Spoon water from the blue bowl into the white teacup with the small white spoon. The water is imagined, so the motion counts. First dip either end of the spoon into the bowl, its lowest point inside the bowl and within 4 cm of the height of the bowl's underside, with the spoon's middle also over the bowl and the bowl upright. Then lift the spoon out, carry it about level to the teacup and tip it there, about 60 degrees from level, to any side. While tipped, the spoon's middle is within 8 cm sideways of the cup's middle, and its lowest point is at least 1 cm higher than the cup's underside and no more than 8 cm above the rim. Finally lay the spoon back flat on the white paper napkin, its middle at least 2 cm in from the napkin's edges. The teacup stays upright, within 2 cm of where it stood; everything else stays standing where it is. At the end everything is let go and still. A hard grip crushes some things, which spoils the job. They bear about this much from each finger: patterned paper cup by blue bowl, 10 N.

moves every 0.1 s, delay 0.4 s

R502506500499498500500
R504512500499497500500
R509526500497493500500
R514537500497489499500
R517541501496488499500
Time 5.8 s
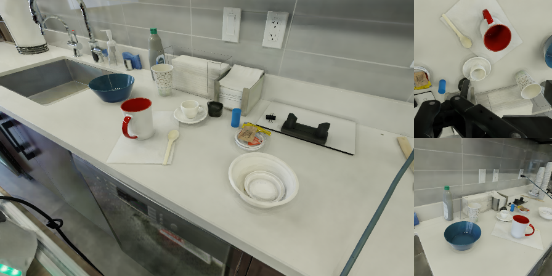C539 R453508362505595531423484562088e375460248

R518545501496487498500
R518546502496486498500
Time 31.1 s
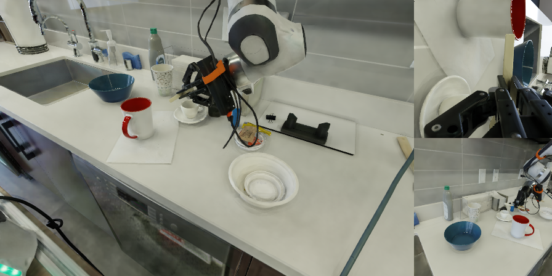C539 R480572393421553531455415527012e446470326

R498500496494498471490
R497500493495498471490
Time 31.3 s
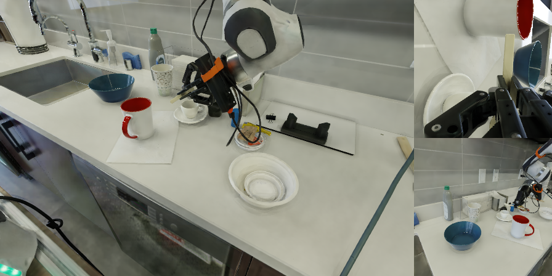C539 R481573393425559529447420528012e444468326

R496502486495496472490
R495502480496494473490
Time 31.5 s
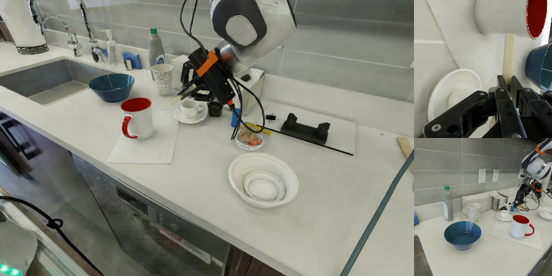C539 R481573394433570526437428529012e439463324

R494503472497491474490
R494503468498489475490
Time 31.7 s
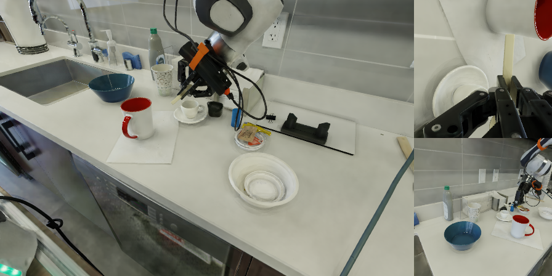C539 R481573394444579522426439530012e433459322

R492505463499487476490
R490506461500485476490
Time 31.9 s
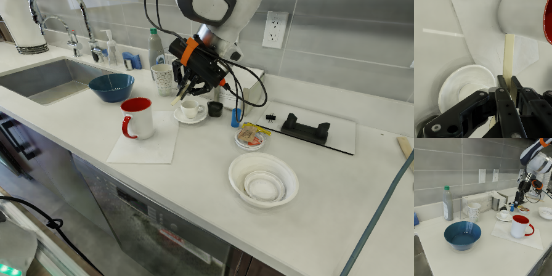C539 R481573392455587519418451529012e427455319

R487511459501484478490
R483514459502483481490
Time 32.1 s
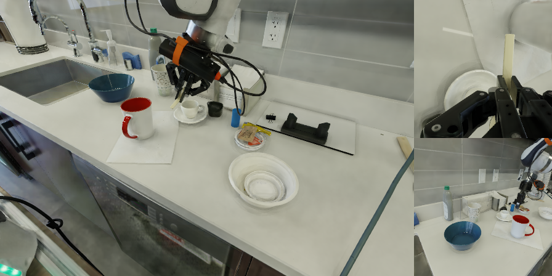C539 R480574389466593514410463525012e422452315

R481521461503483485490
R481525464504483488490
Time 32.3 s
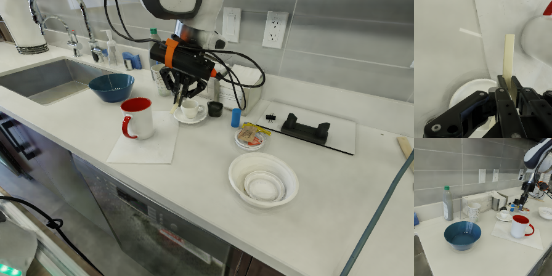C539 R479575384476597511405475518012e418449310

R484530472504486491490
R489531480503490493490
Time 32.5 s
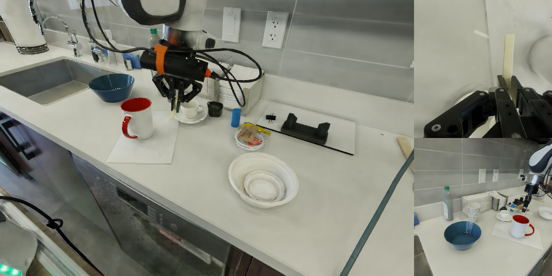C539 R478577378486599508402485511012e415447304

R495524488502493495490
R499522495502496497490
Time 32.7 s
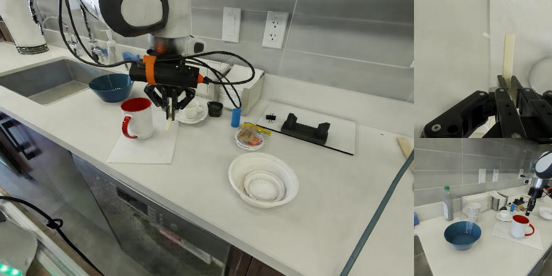C539 R475581372493599508400493502012e412446300

R503520500501497498490
R505520503
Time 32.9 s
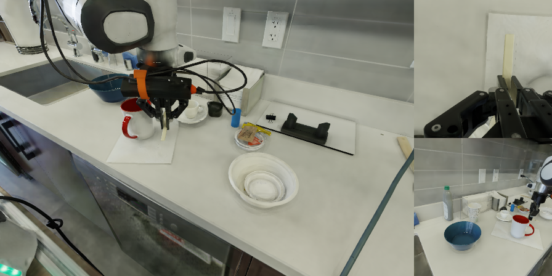C539 R472586367496600509400496496012e411446298

R506517504
R506516504
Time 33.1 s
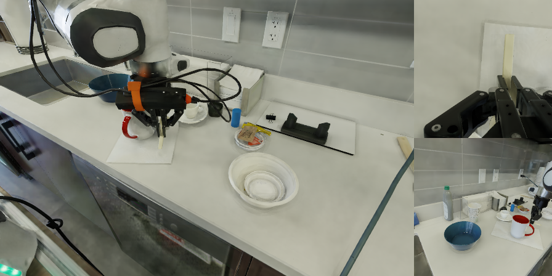C539 R470589365498600510400498492012e411446298

R507514504
R506514505
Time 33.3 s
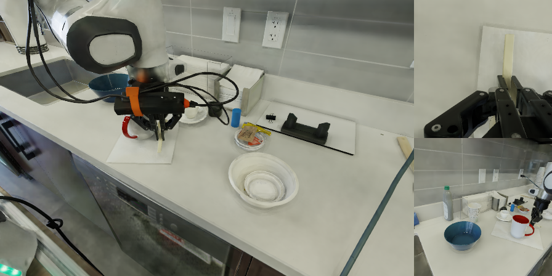C539 R469592364498600510400499491012e411446299

R506513505
R506512505
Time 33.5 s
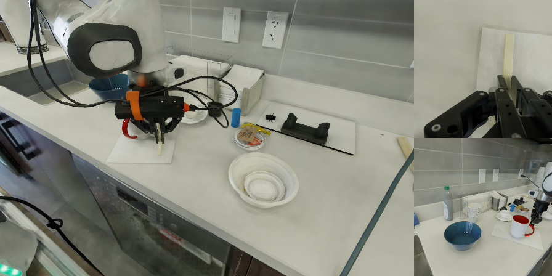C539 R468594364498600509400499490012e412446301

R506512505
R506511505
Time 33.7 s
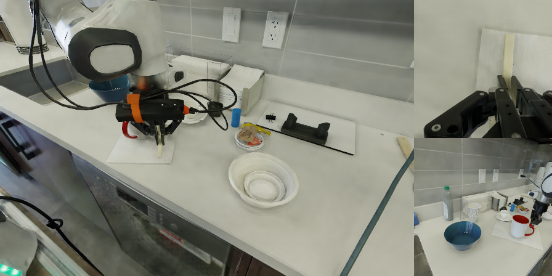C539 R468595364498600509401499490012e413446302

R506509505
R507507505
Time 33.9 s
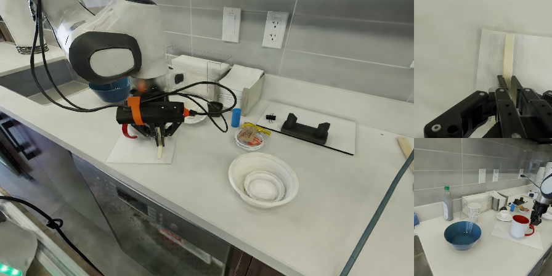C539 R468597364498600509401499490012e414447304

R507505505
R507504506
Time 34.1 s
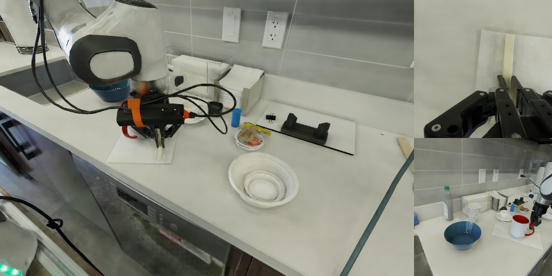C539 R468598364498600509401499490012e414447305

R507503506
R507503506
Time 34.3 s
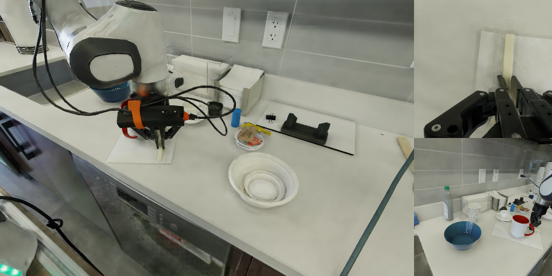C539 R468599363498600509401499490012e415447306

R506503505
R505503504
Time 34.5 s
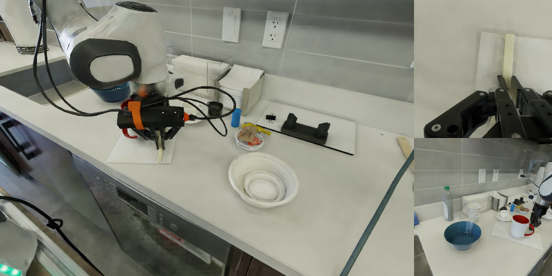C539 R468599363498600509401499490012e415447306

R504502504
R503501503
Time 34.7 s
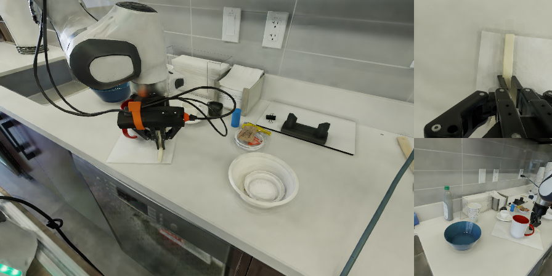C539 R468599364498600510400499490012e415448306

R501500502
R500499500
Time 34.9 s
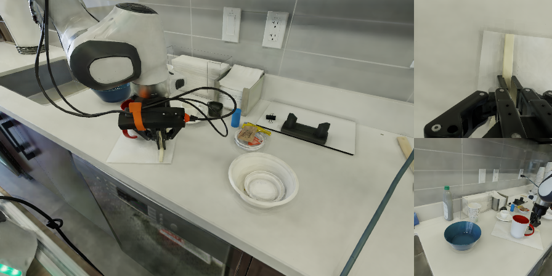C539 R469600364499599510400500490012e415448307

hold
hold
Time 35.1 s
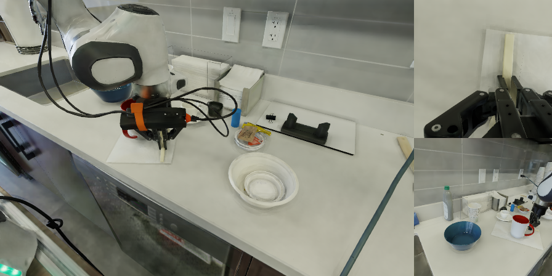C539 R469600365499599510400500490012e416448308

hold
hold
